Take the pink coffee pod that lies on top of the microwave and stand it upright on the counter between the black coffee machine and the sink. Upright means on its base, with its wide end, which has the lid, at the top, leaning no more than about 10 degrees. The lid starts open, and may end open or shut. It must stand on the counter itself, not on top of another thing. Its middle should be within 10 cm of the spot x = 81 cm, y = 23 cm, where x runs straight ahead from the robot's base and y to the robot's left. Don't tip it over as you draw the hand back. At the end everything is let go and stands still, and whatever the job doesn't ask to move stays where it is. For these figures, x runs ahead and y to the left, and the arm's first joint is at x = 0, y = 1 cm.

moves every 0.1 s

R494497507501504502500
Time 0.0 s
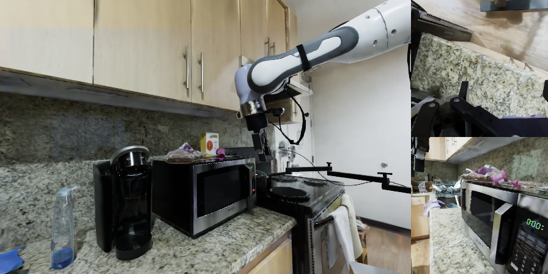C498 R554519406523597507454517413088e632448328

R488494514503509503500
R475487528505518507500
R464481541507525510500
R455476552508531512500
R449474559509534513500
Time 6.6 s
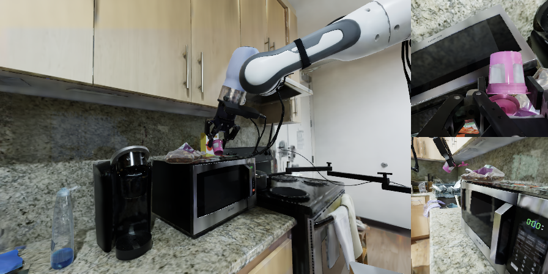C498 R507506409472589535408487462051e628448325

R448543441515496507490
R445541443514495507490
R442540444514495507490
R439540446514495508490
R438542449513495508490
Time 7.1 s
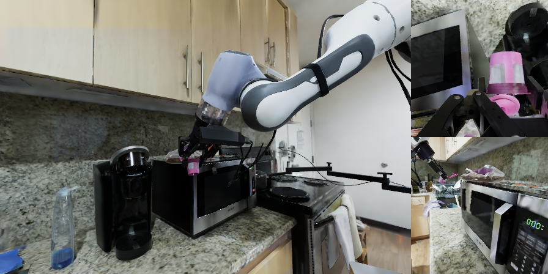C498 R483521384463577552413491452051e620448325

R436543451512495508490
R433549459511494508490
R430554466511494508490
R430564475510495506490
R429571479510495506490
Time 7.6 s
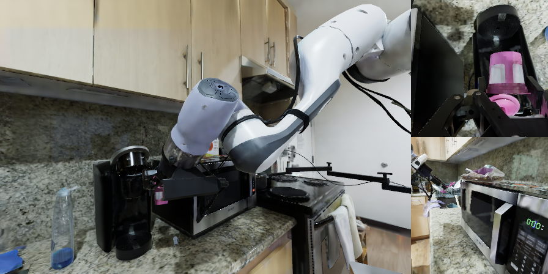C498 R461538371453563562417494444051e600454336

R428576478510494505490
R427578476511494505490
R432575476510494505490
R436570477510494504490
R448557480508495504490
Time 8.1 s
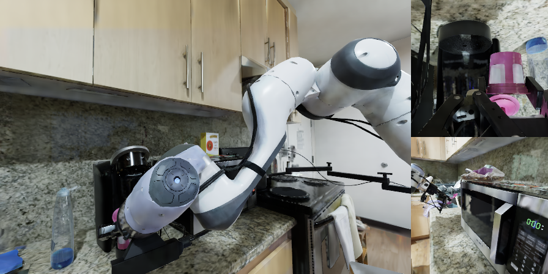C498 R439563365446552567421498438051e575470347

R459544483507496503490
R474526486505497502490
R485513488503497502490
R493504490502497501490
R497501490502497501490
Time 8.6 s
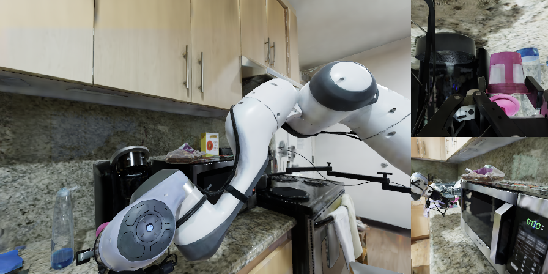C498 R430572364445548568422499438051e565480348

R500502490502497501490
R501504489502497500490
R502504489
R503504492
R503503496
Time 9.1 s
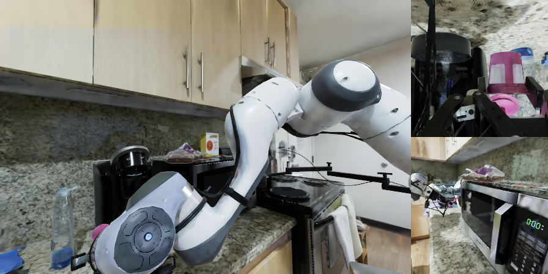C498 R429572361443547568423499436051e565481346

R503501500
R503500502
R502499501
R502498500
R502498499
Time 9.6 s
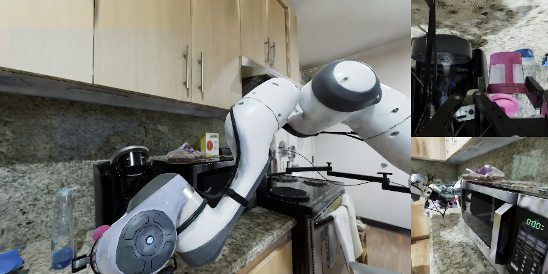C498 R430573361443547568423500436051e565481346

R502498500
R502498500
R502498501
hold
hold
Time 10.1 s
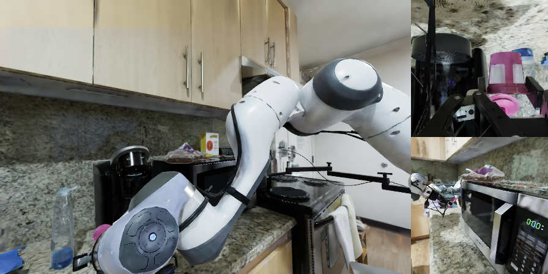C498 R430572361443547567423499436051e565480346

hold
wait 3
R494508506
R488515514
R481526524
R473536531
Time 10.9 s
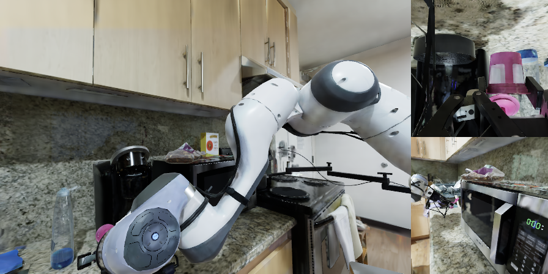C498 R430573364443547568423500436051e565480346

R472541526
R475543518
R479537509
R483529502
R485517500
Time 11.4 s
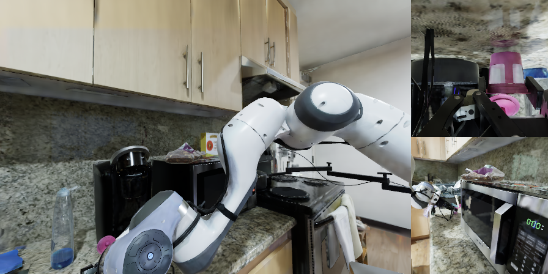C498 R426586371444548567423500436051e560490350

R486510499
R487505499
R488504498
R489505498
R489505498
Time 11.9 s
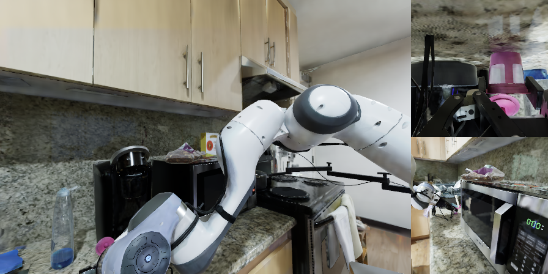C498 R425586371443548567423499436051e559491350

R491506499
R493505500
R496503501
R499503501
R502503501
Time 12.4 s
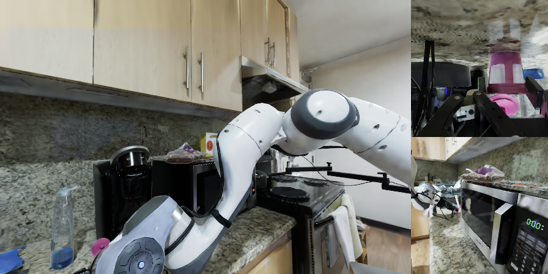C498 R422587370442546567424499435051e558493349

R503503501
R503503501
R503503501
R503503501
R503503501
R503503501
R503503501
R503502501500500499537
R503501501500500499537
R503501500500501499537
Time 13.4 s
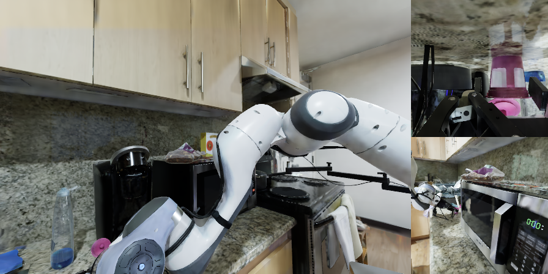C498 R423589371443547567424500436064e557494349

R502497500500500500528
R506482492500500501519
R510469486500500501510
R520454474
R530441464
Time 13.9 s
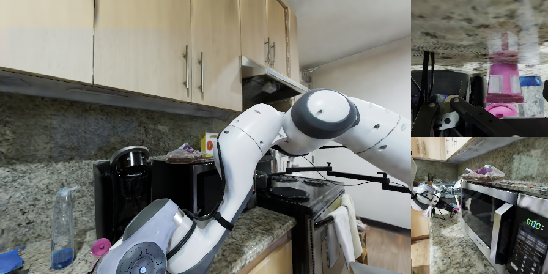C498 R425588367443549566424499435088e558492349

R534438465
R535441470
R529455482502502501500
R523468492
R516478499
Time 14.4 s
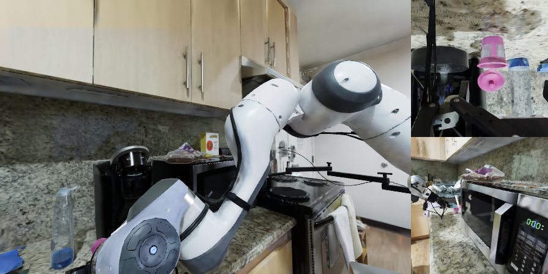C498 R431576358443549566424499435088e564481345

R512483500
R509484501
R508483501
R507483500
R506487499
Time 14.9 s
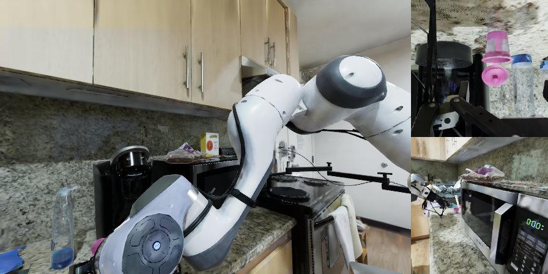C498 R433573358443548567423500436088e566479344

R504492499
R502498499
R500502500
R499504500
R498503501
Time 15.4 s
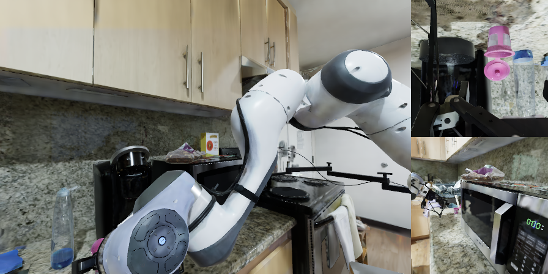C498 R435572358443547568423499436088e567477344

R497502500
R497502500
R497502499
R497502499
R497502500
R497502500
R497502500
R497502500
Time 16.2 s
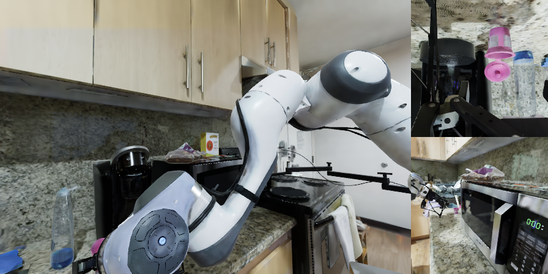C498 R435572358444547568423499436088e567477344

R496501500
R496500500
R497499500
R498499500
hold
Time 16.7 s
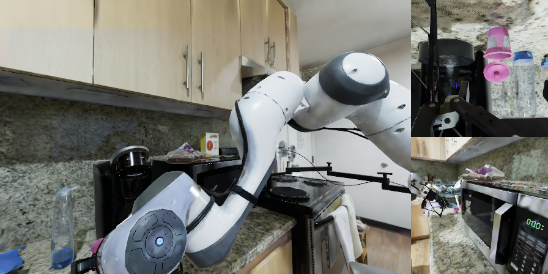C498 R434572358444548568423499436088e567478344

hold
hold
hold
hold
hold
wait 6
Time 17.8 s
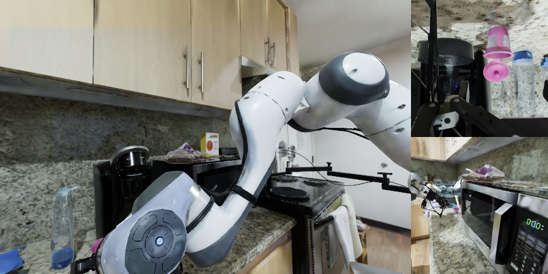C498 R434572358443547568423499436088e567478344

hold
hold
hold
hold
hold
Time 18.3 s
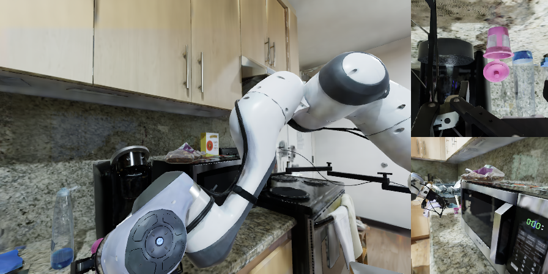C498 R434572358443547568423499436088e567478344

done
